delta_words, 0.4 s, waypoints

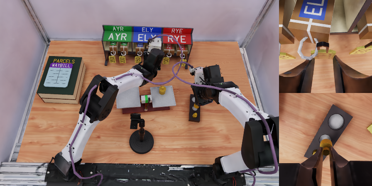R 265 881 472, -16 88 45, 94 -1 35, 13. L 63 880 705, 10 43 90, 99 0 -11, 31. Camera 965, 0 86 50, 100 0 0

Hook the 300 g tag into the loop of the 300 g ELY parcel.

R right 0 close 13 L right 3 down 5 near 1 cw 1 close 12
